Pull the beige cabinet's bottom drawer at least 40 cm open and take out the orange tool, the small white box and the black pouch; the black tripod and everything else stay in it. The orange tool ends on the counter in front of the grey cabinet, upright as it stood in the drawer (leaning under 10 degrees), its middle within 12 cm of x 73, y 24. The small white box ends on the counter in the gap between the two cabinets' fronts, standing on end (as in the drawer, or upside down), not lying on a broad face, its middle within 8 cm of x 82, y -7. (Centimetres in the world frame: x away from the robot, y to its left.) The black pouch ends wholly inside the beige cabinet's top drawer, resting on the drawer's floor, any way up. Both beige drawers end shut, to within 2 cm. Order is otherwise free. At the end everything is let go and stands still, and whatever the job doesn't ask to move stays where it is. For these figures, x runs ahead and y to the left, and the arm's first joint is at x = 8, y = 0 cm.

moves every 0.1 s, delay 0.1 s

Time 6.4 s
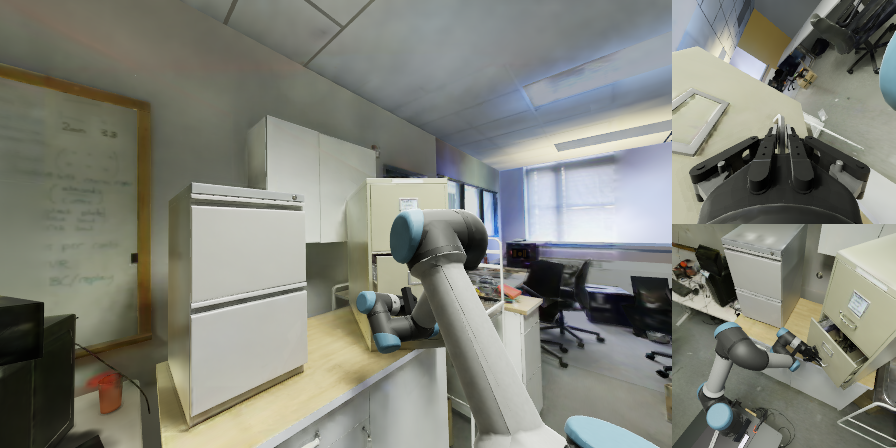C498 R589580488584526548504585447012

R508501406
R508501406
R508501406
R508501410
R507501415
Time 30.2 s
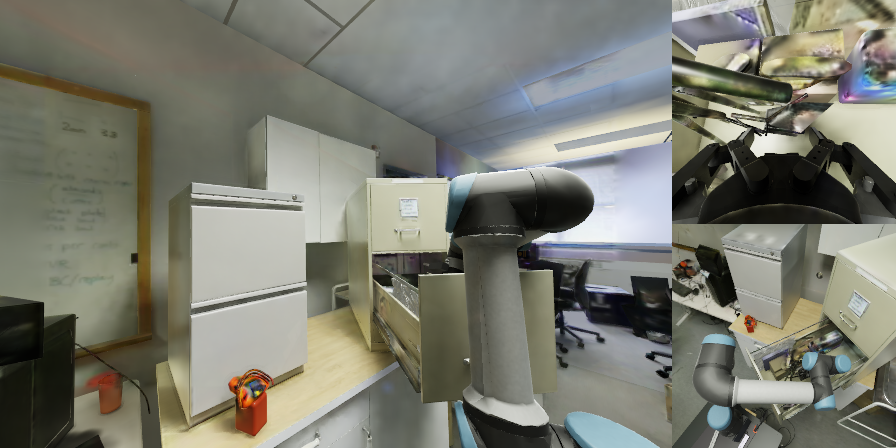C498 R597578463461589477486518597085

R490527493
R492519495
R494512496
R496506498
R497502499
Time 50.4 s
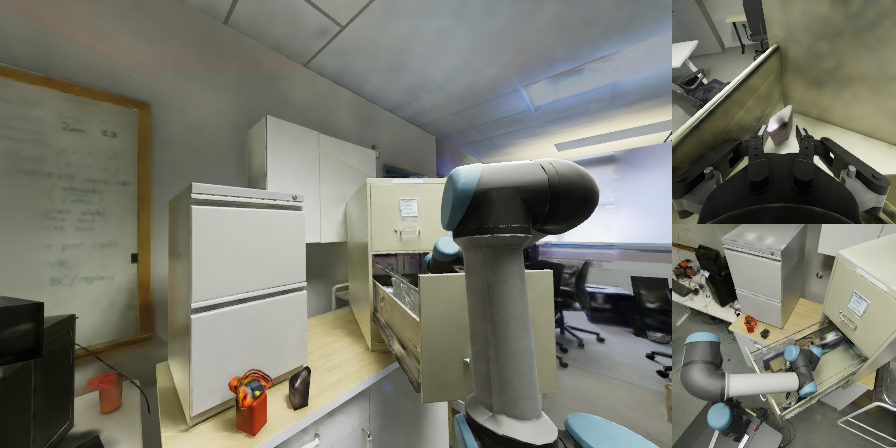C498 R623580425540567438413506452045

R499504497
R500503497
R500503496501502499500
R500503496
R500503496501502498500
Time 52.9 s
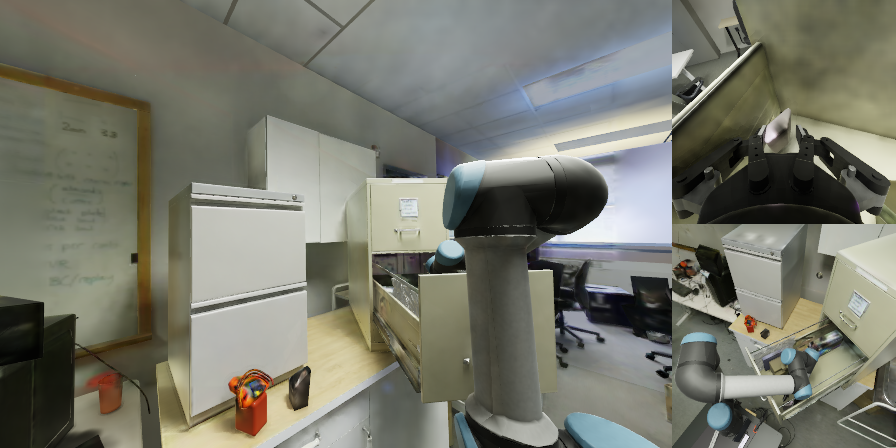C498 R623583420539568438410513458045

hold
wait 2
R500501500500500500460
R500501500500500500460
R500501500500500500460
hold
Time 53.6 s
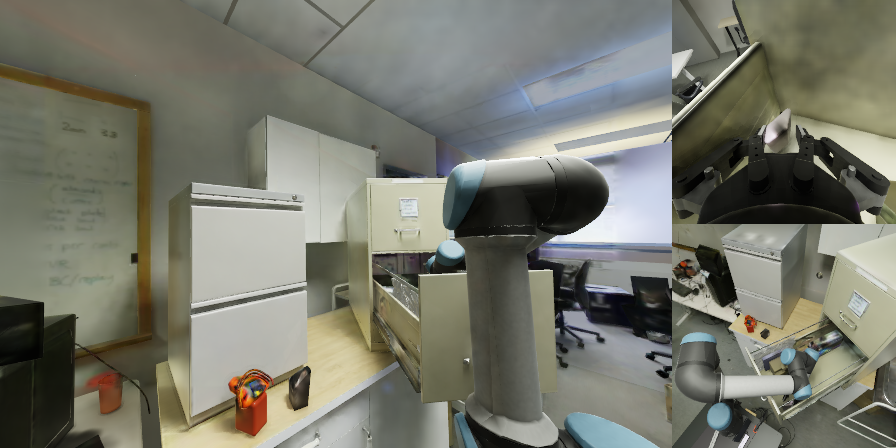C498 R623583420539568438410513458037

R500500499500500500470
R500498500500500500471
R500498500500500500471
R500498500
R500498500
R500498500
R500498501
R500498501
R498486501501500501490
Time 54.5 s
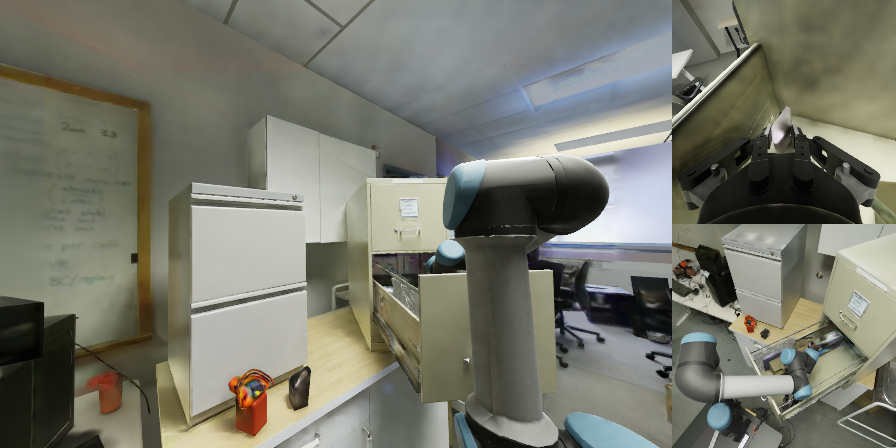C498 R623583420539568437410513458029

R496475502502500503490
R494462501505498507490
R492452499507495510490
R489441497508492510490
R487433496508491508490
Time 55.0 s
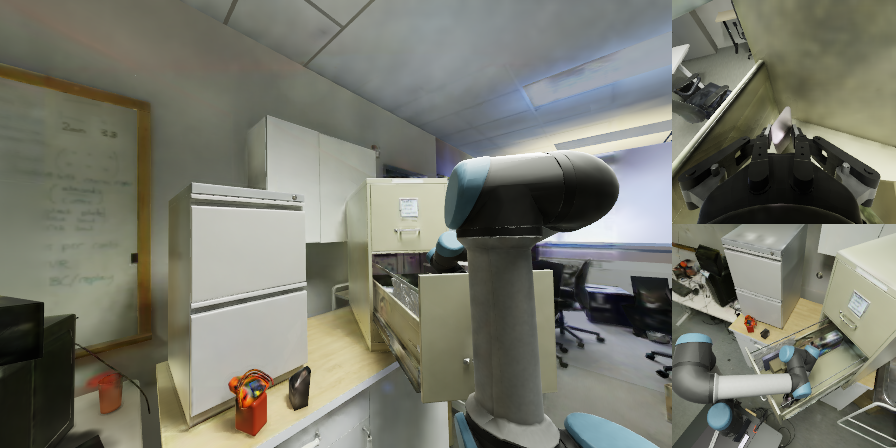C498 R621575420537571440410510457029

R482422497505492502490
R477413498503493496490
R473404500504494497490
R471398502505495498490
R469391504511494506490
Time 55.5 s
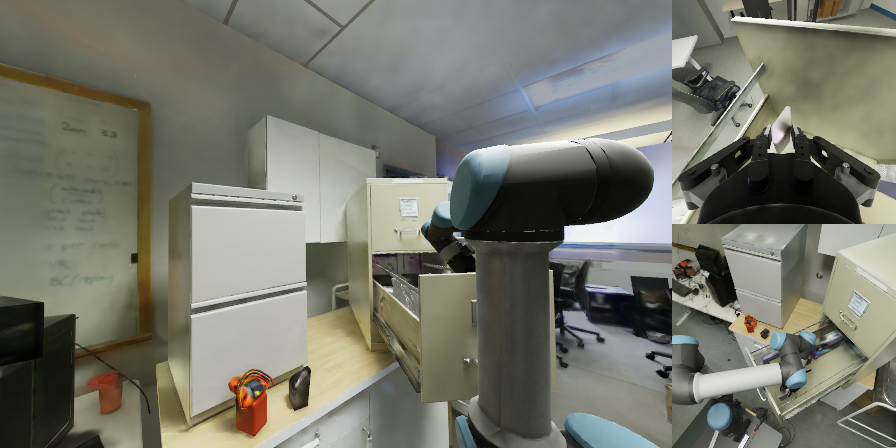C498 R616552419539575446414510451029

R468387506515493513490
R464385499519490520490
R461385491522488525490
R456400466523484526490
R453415444523482526490
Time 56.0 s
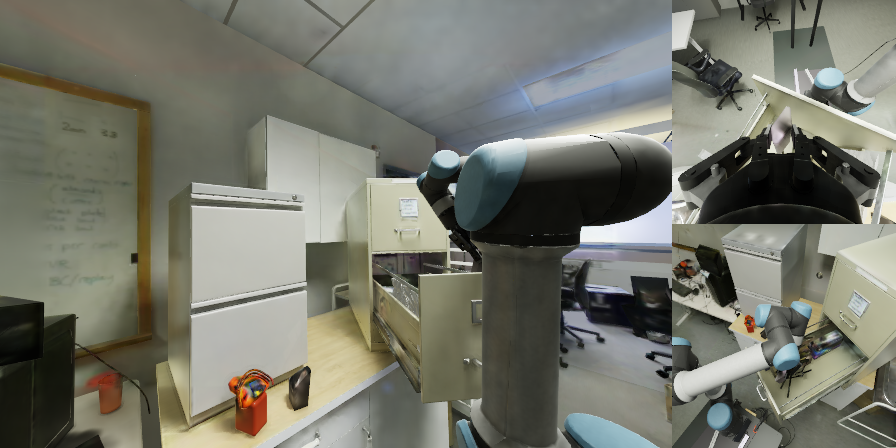C498 R606519419531587461416506445029

R451438421521479523490
R451458405519478521490
R450483398518474518490
R450504395516471517490
R452537410514464514490
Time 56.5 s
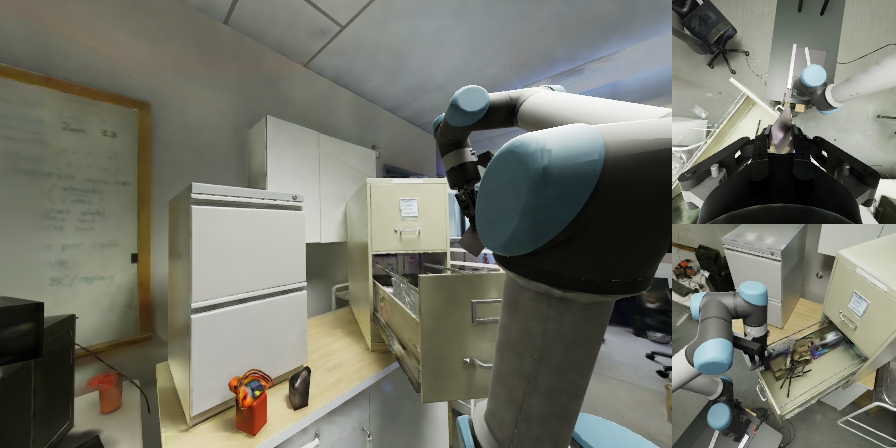C498 R591501396514598486429500429029

R455564427512459512490
R460589450510456509490
R465605468508454506490
R468614480507454504490
R470619487507454503490
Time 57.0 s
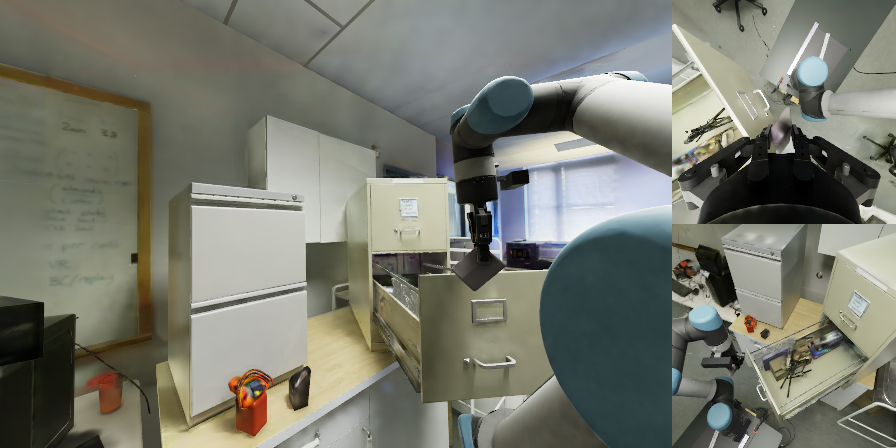C498 R578519375504600501464503407029

R474609495506460503490
R478599501505465502490
R484575509503476501490
R489554515502484501490
R493534518501491500490
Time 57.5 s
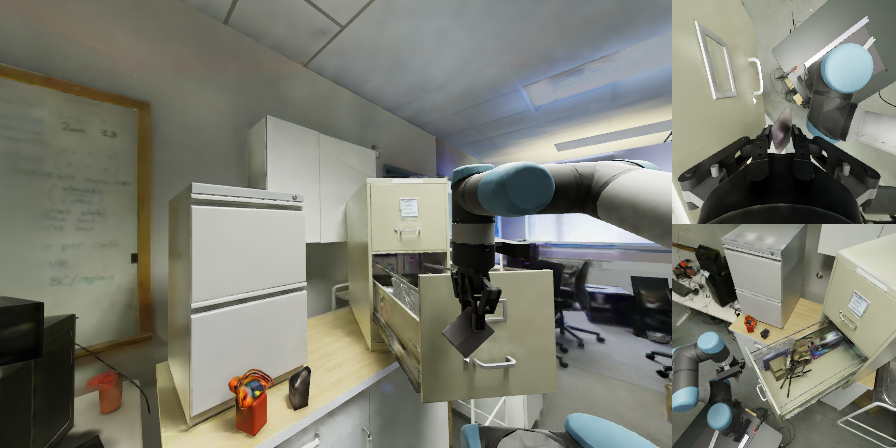C498 R571550374500600508502508400029

R495519519501496500490
R497510519
R498506518
R498503518
R499502518
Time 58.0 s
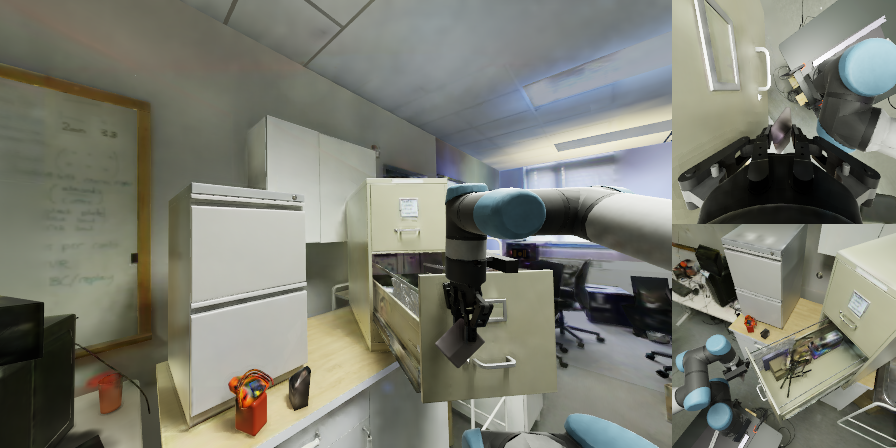C498 R569556379499600509507509401029

R499502520
R498501522
R498501530
R497500538
R496500557
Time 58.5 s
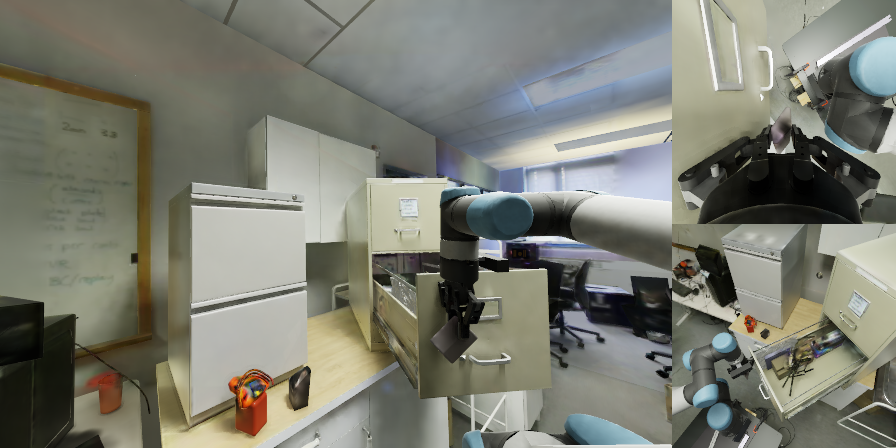C498 R569557385499600509507509401029

R494500574
R493500591
R492500604
R491500612
R491500617
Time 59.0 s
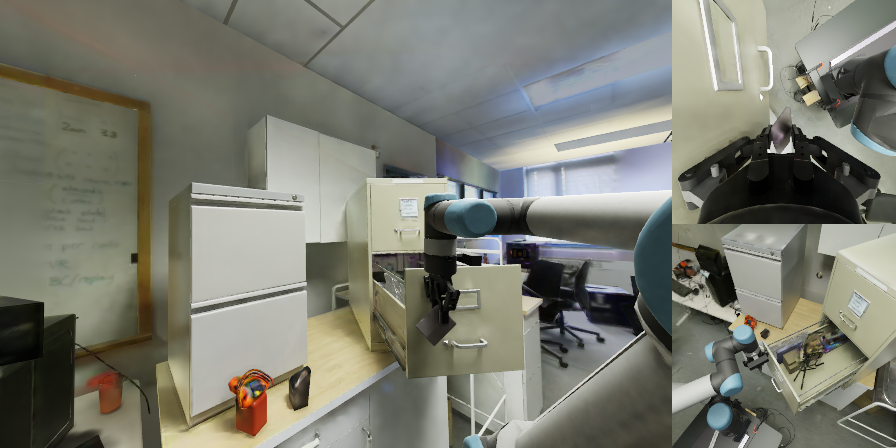C498 R567557406499600508507508401029

R491500619
R491500620
R491500621
R490500621
R490500621
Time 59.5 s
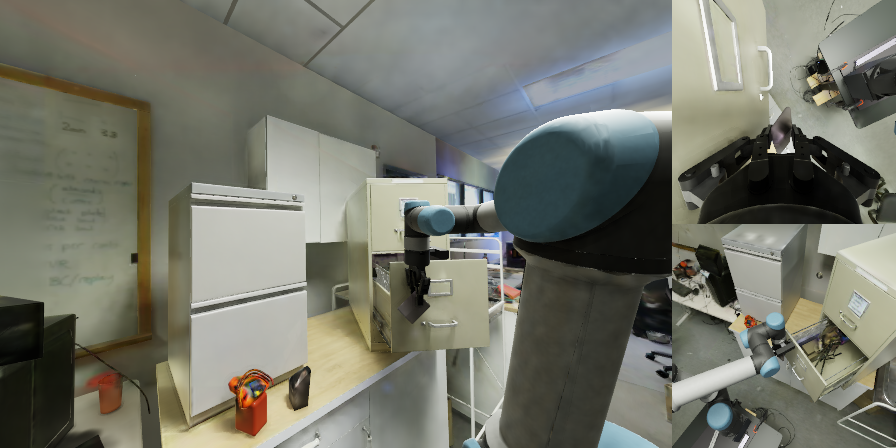C498 R565557441499600508507508401029

R490500621
R491500619
R491500617
R492501600
R494501583
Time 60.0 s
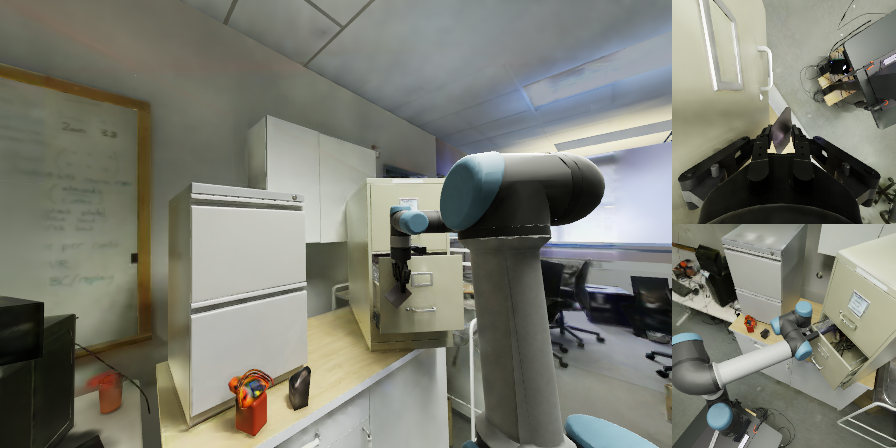C498 R562557475499600508507508401029

R495501565
R496501551
R497501542
R497500538
R498501528
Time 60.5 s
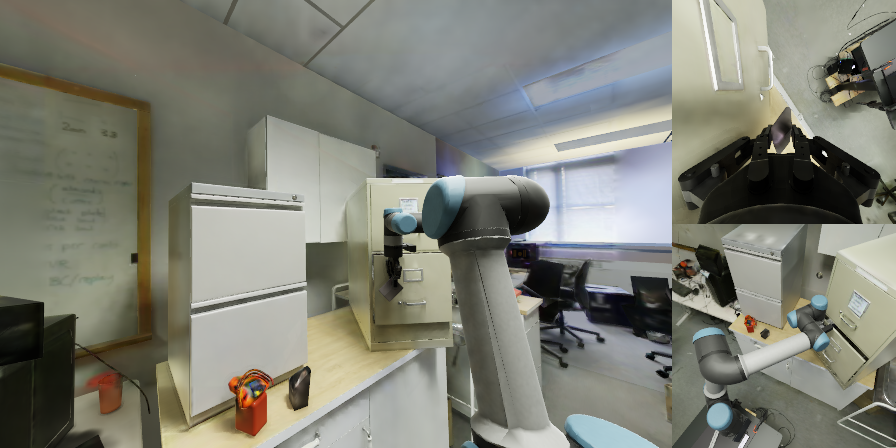C498 R561557494499600508507508401029

R499501520
R499501512
R500501507
R500501505
R500501504
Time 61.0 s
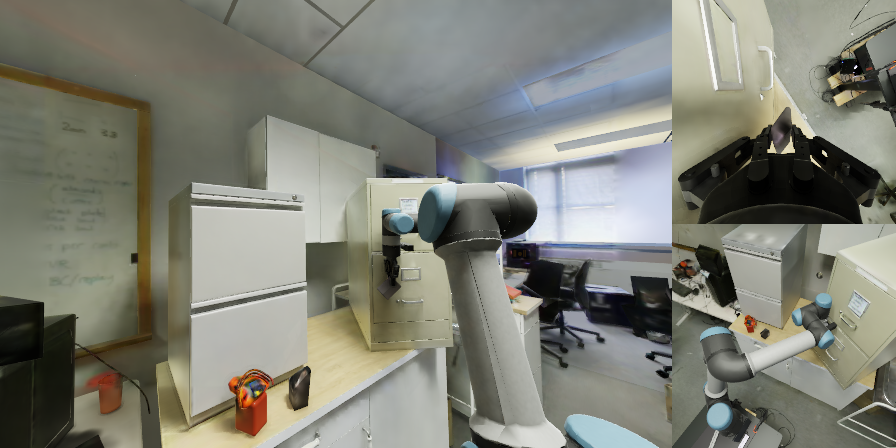C498 R560557499499600508507508401029

R500501503
R500501503
R487508490501486498490
R474516478502472497490
R459527468506458493490
R447536463509448489490
R442544468516444485490
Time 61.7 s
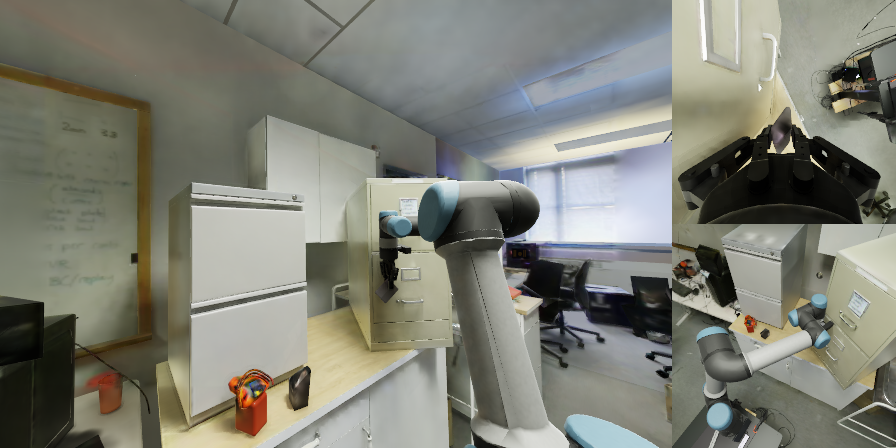C498 R555560496500600510526510404029

R439550474522443482490
R439553482527443480490
R439554486531444479490
R439555489533445478490
R440554490534445478490
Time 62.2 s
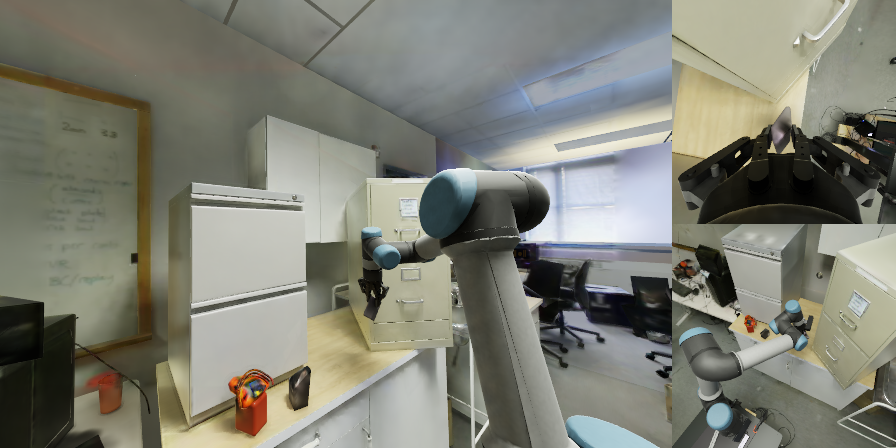C498 R537575489505594534577518438029

R439557491534445478490
R438560491534446478490
R440565493530452481490
R444569495527458483490
R452572500520469488490
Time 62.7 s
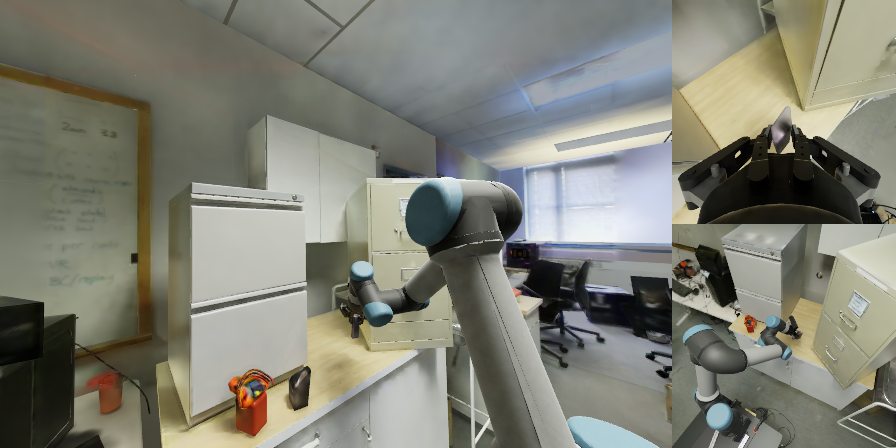C498 R519592488496576564599510495029

R460574504514479492490
R471564505508487495490
R479555505504492497490
R487542503502496498490
R491532502
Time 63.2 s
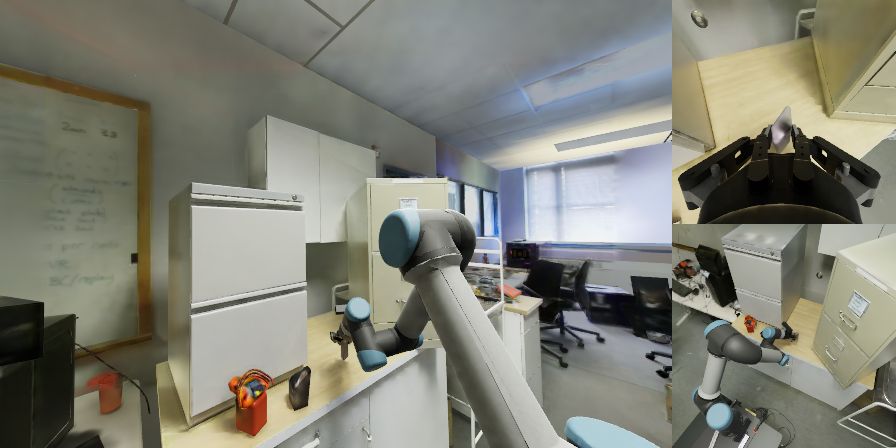C498 R509612489487567573598501518029

R495521501
R496513501
R498507501
R498504501
R498502501
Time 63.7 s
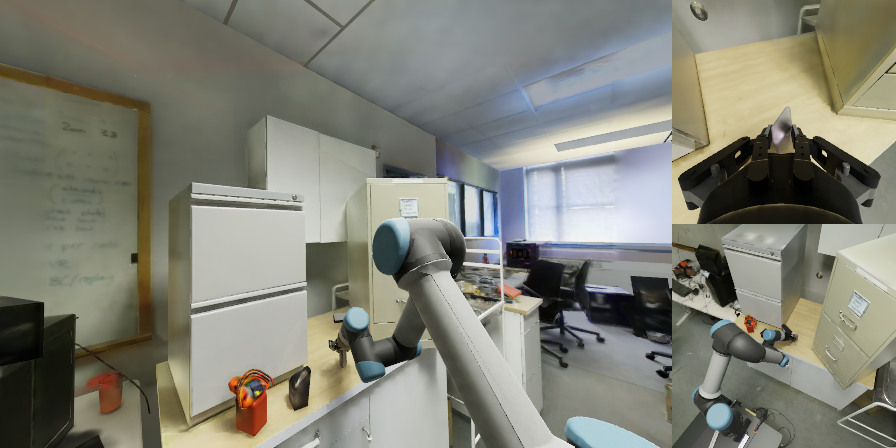C498 R507618489486567573598500519029

R498501500
R498501500
hold
hold
hold
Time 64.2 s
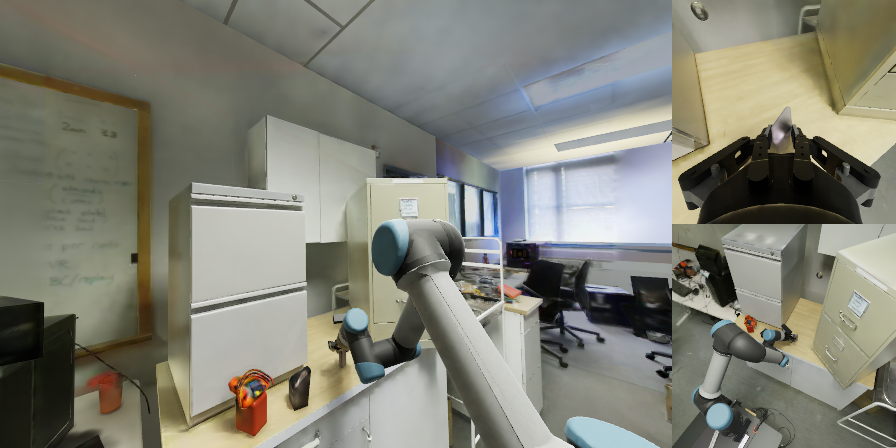C498 R507619489486567573598500519029

hold
hold
R501499500500500500526
R501499500500500500526
R501499500500500500526
R501499500500500500526
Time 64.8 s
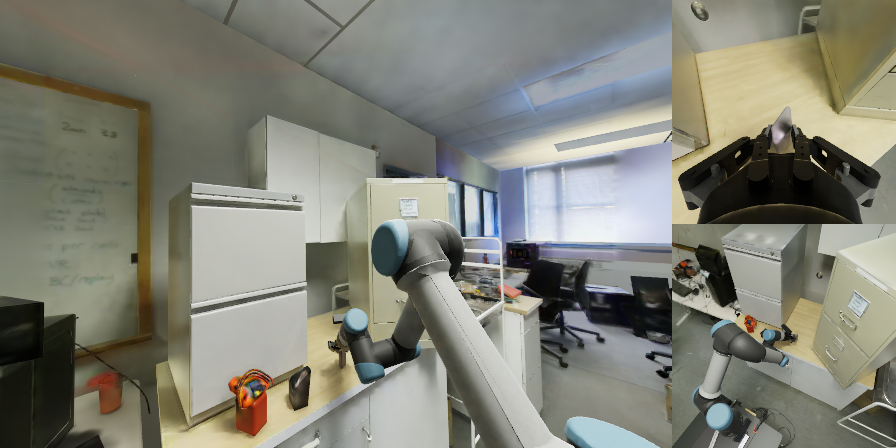C498 R507619489486567573598500519032

R503488488500500500520
R506478476
R510465468501502501500
R514455463501504502500
R525439468503512505500
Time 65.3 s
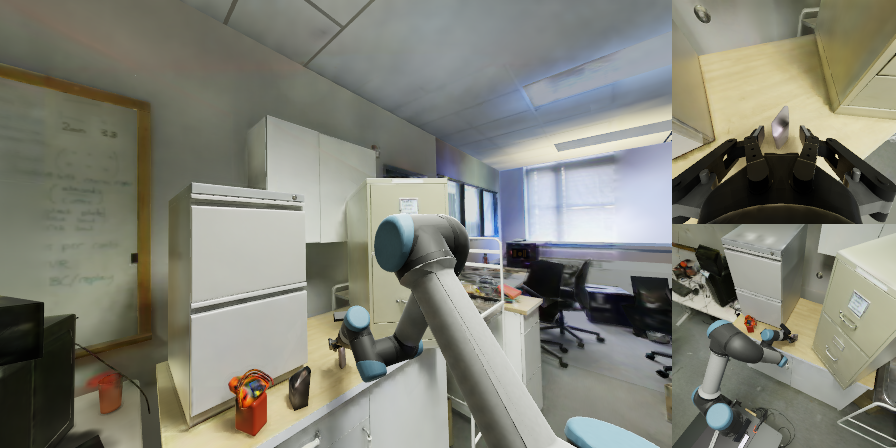C498 R508614485486567573598500519055

R534425474505520508500
R543414482507527511500
R549406487509532513500
R553401490510535514500
R555399491510537514500
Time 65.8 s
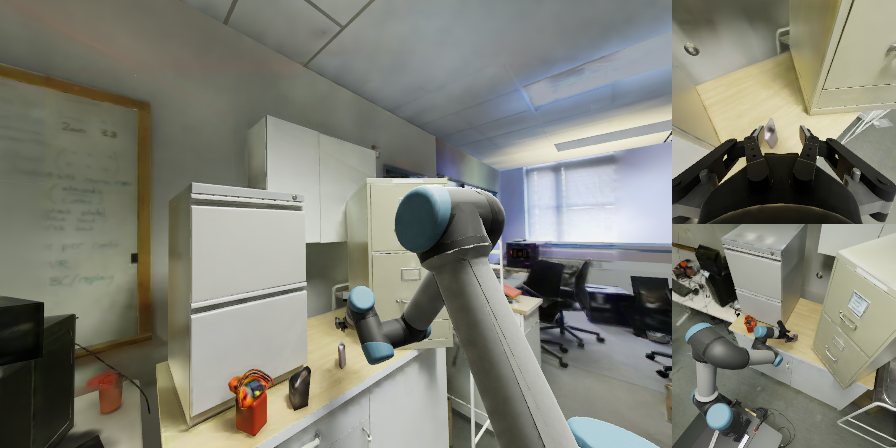C498 R518592479497562579600508498055

R557398493511537516500
R558397495512536517500
R559397499514535521500
R561398503515533523500
R563399509518531527500
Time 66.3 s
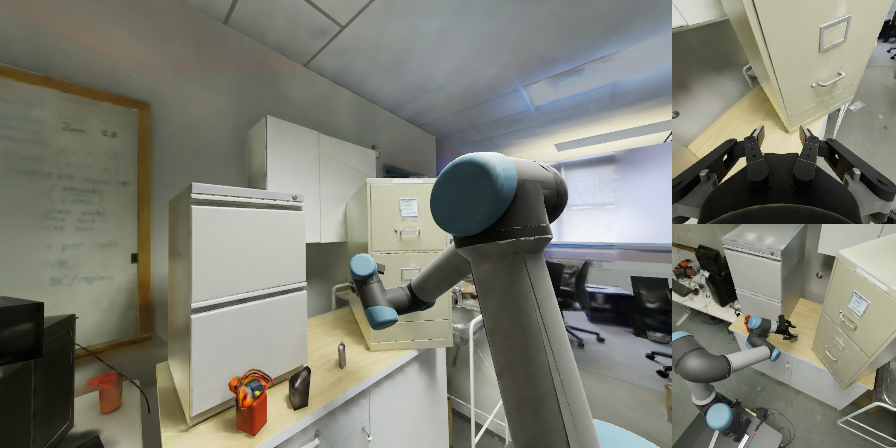C498 R535562477518553583589526464055

R565401514521529530500
R566403519525527534500
R568405524528525537500
R569407528531523541500
R570408532534521543500
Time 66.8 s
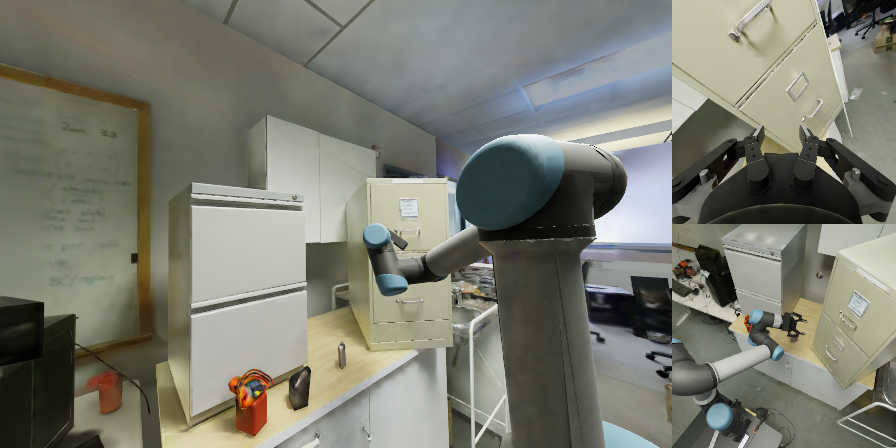C498 R554533482528542586562561450055

R570410533535519544500
R570412534536519543500
R562422530532516538500
R555431526528514533500
R539452519519509523500
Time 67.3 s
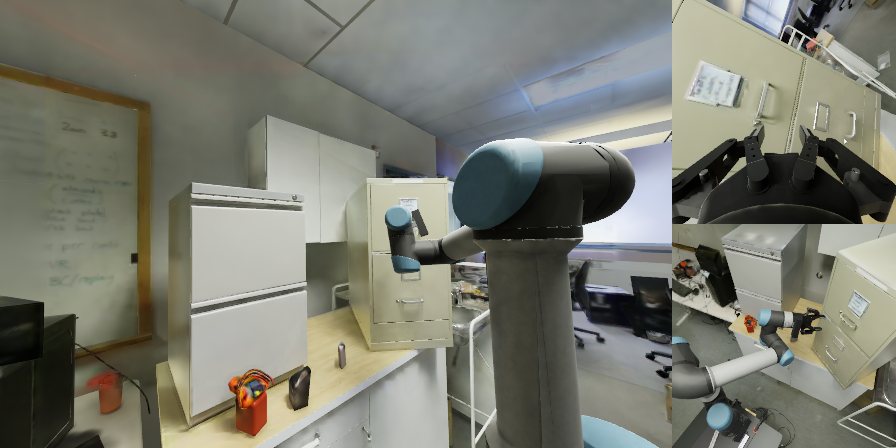C498 R574507492532523592519593470055

R525470512512506515500
R514483507507503508500
R507492504503502504500
R503496503
R502499502
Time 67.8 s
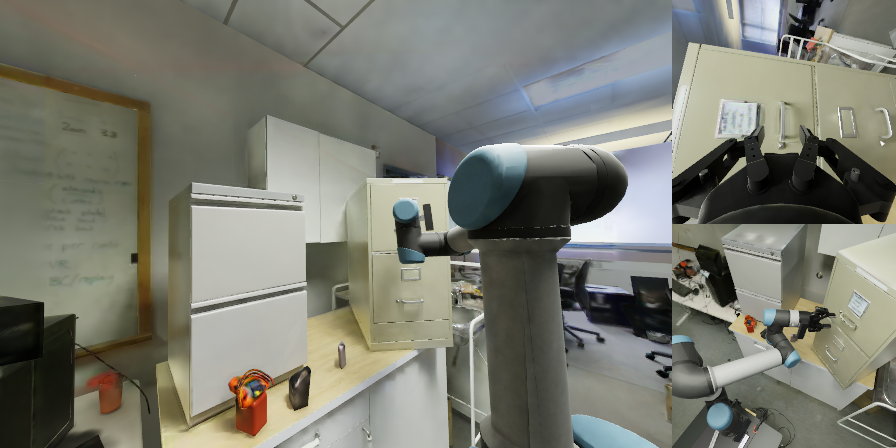C498 R581498495535516592502598482055

hold
hold
hold
hold
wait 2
R504502511500499500478
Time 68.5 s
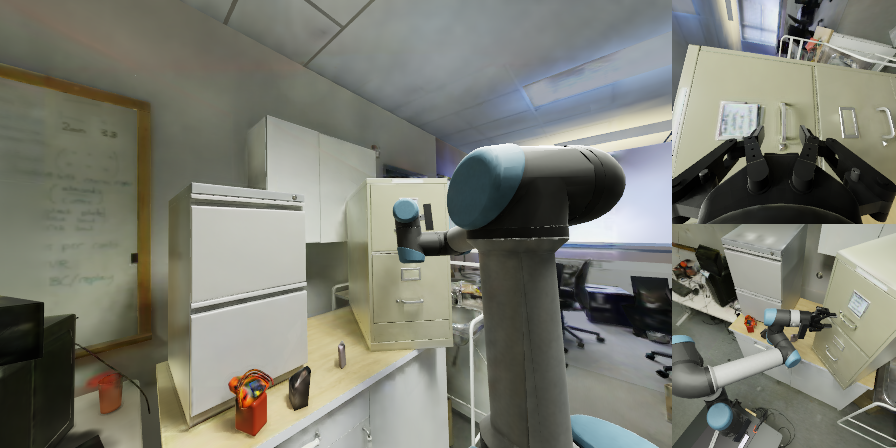C498 R582497496536516592501598482055

R509505522500499500478
R513506532500499500478
R516507539
R515507538501500500493
R513506535
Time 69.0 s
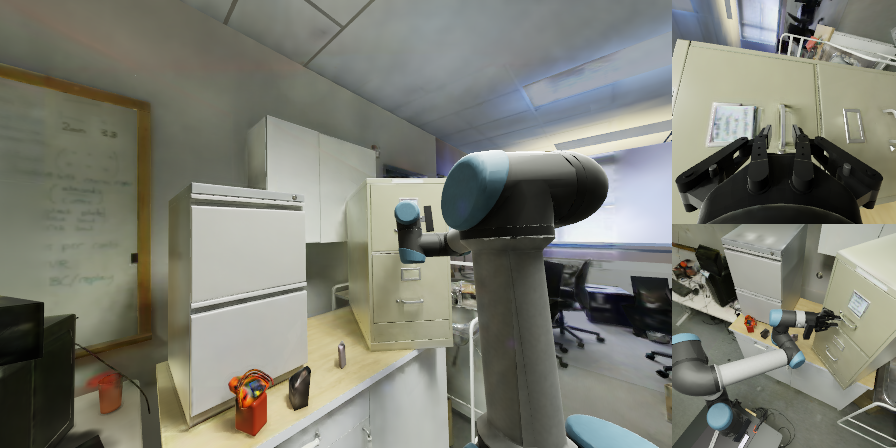C498 R585499502535517592501598482033

R510505532
R507504530
R504503522
R502502515
R501501508
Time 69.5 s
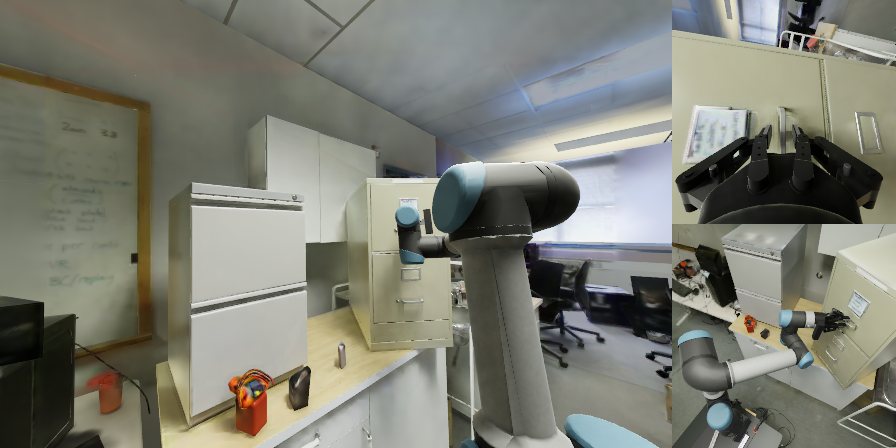C498 R588501511535516592501598482033

R500500504
R500499502500500500467
R500499500500500500467
R500499499500500500467
R500500497
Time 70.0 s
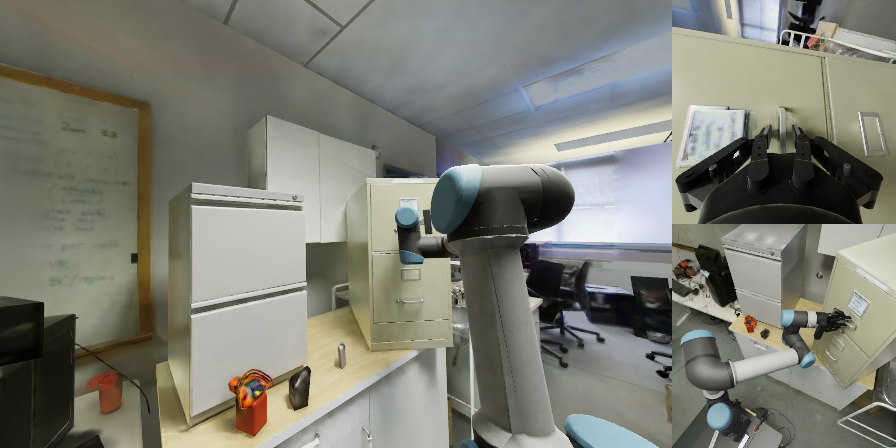C498 R588501513535516592501598483025

R500500497500500500482
R500500500
hold
hold
R500500499500500500514
R499502494
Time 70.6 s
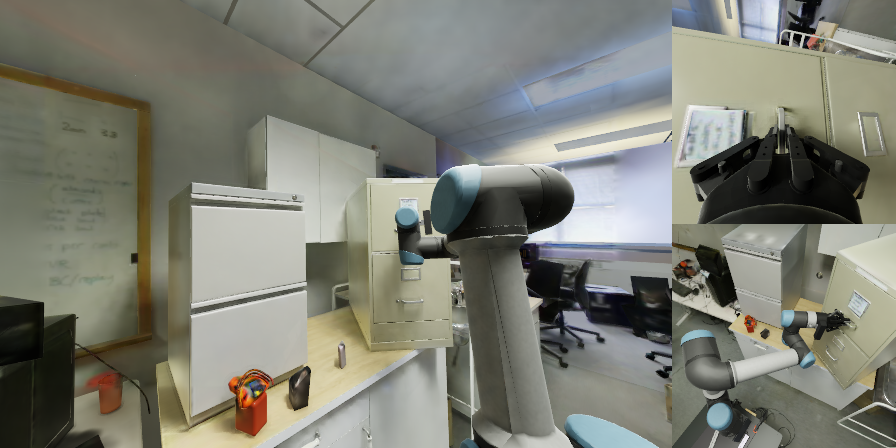C498 R588501513535516592501598482011

R498504490
R498504489
R498504490500500500493
R498502492500500500486
R499501494500500500486
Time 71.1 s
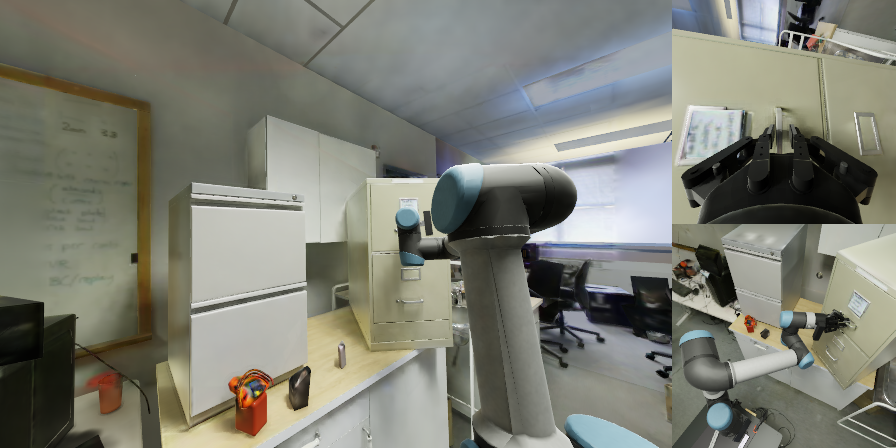C498 R588502511535516592501598482024

R499500496500500500486
R499504497
R499505498
R499505498
R499505498499500500489
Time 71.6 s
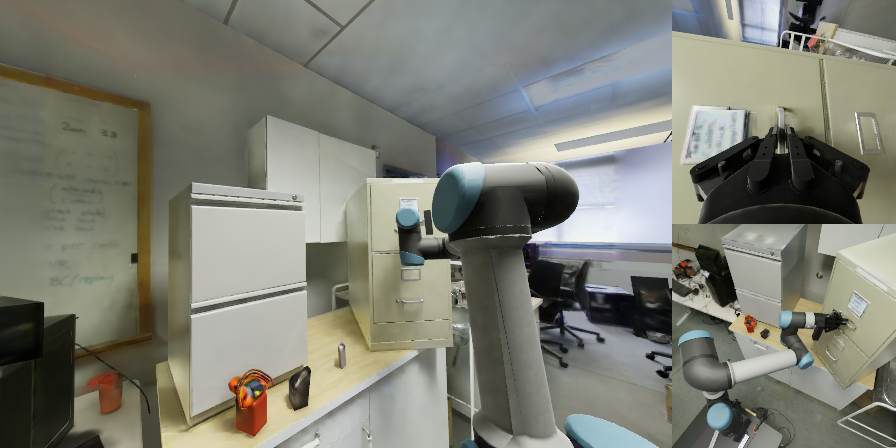C498 R588501511535515592501599483011

R499505498499500500489
R499505498499500500489
R499505498
R499505498
R499505498
R499505498
R499505498
R499505498
R499505498
R499505498
R499505498
R499505498
R499505498
R499505498
R499505498
R499505498
R500505486
R501505474
R502505454
R504505438
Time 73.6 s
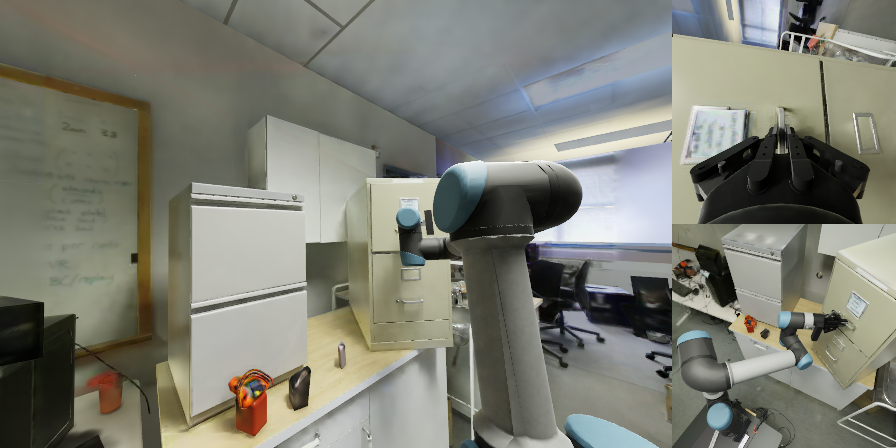C498 R588501508536515592501599484011

R505504426
R505504418
R506504414
R506504411
R506504410
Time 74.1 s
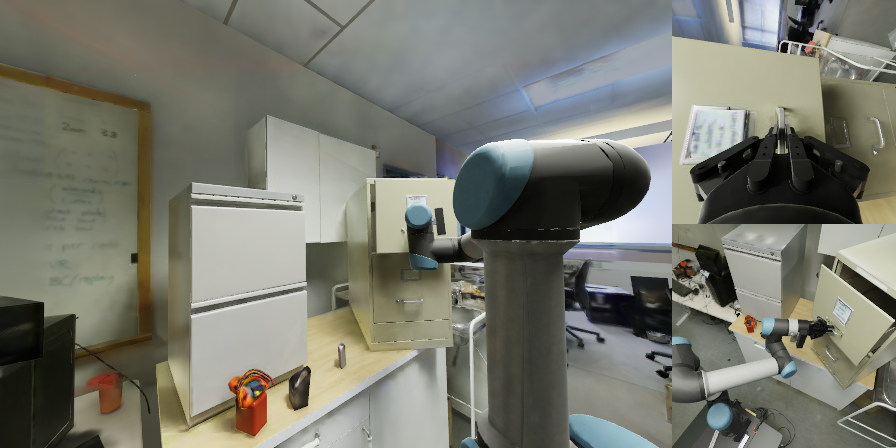C498 R590501487536515592501599483011

R506503410
R506503410
R506503410
R505503418
R505503425
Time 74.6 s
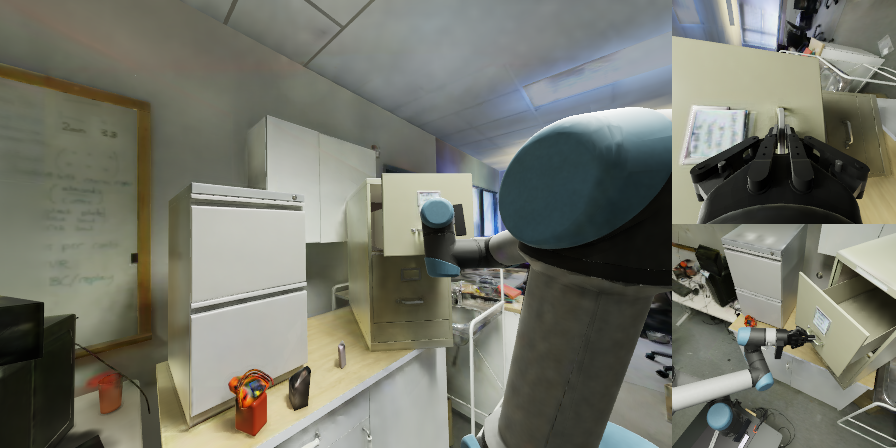C498 R592501461536516592501598483011

R504502434
R503502441
R502502457
R501502471
R500502483
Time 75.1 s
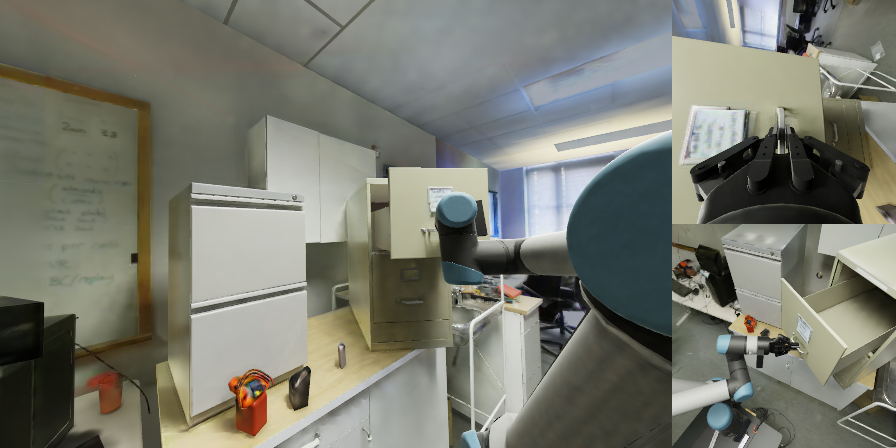C498 R593501443536516592501598483011

R499502491
R499502495
R499502496
R499502497
R499502497
R499502497499500500525
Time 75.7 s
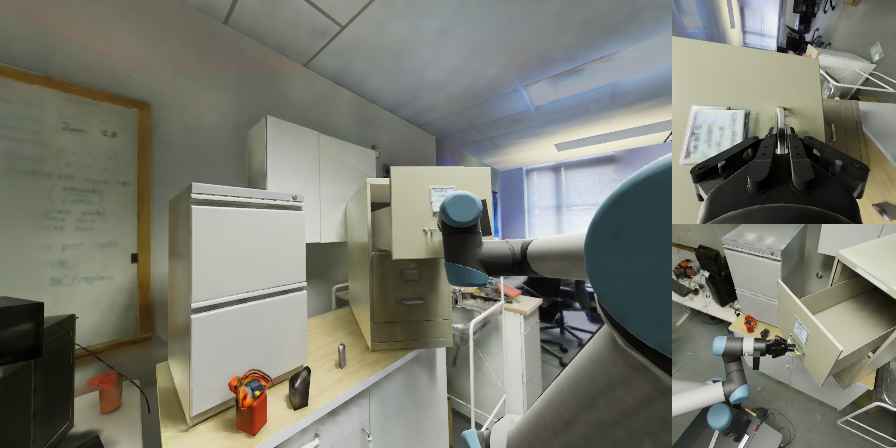C498 R593501440536516592501598483011

R499502497499500500525
R499502497499500500525
R498502497500500500525
R492500484500500500515
R487497470
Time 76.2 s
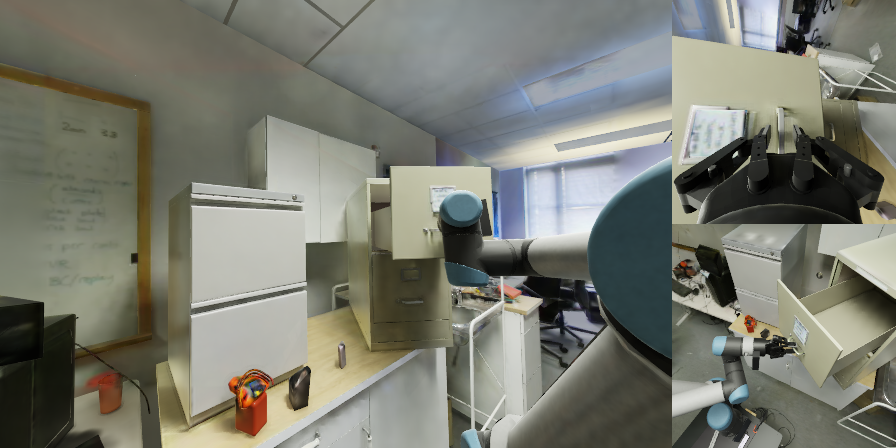C498 R593501439536516592501598482035

R472502463495500501536
R460508460490500502536
R439521464480500503536
R422530469472500504536
R408537473466500505522
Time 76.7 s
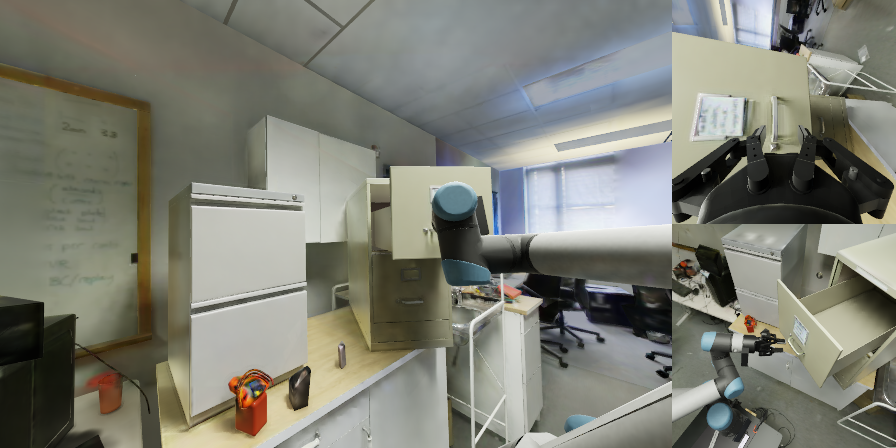C498 R583504430535525590499597474058

R398542475462500505506
R393546478462502507500
R391550480463504509500
R393555483466508513500
R394559487469512516500
